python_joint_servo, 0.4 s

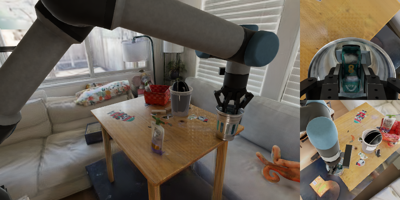R joints -210 -45 62 -107 -90 -64, 737 -269 111, 0 0 -100, 55 -83 0, 24. Camera 138 -461 398, 64 67 -38, 72 -70 -2
arm.servo_j([-3.664, -0.790, 1.084, -1.862, -1.566, -1.109])
arm.gripper.move(0.024)

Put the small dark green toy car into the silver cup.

arm.gripper.move(0.039)
